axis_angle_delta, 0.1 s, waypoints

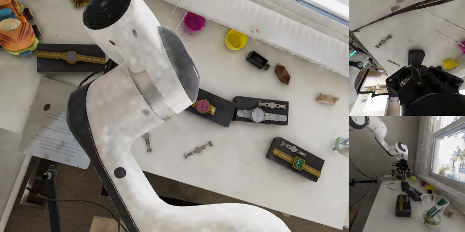R 512 151 82, -8 -51 -86, 98 -18 1, 16. Camera 388 282 709, 11 -19 -98, 19 -96 21

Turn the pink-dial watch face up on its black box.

position: 0.0 0.7 -0.3; rotation: -0.59 0.76 -0.28 0.8; gripper: 0.0
